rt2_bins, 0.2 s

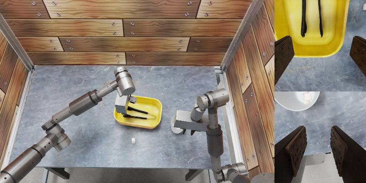R 335 -264 152, -1 0 -100, -15 -99 0, 28. L 462 27 156, 1 -1 -100, -99 17 -1, 69. Camera -34 -44 1188, 49 1 -87, 1 -100 -1

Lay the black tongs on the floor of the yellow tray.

1 128 128 128 128 128 128 166 128 128 128 128 128 128 27
